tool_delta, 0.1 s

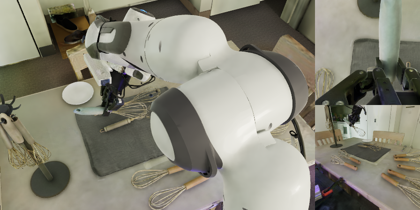R -174 721 568, -39 87 -29, -45 9 89, 24. Camera 958, 0 77 63, 100 0 0

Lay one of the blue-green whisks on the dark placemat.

R466510522495486501477
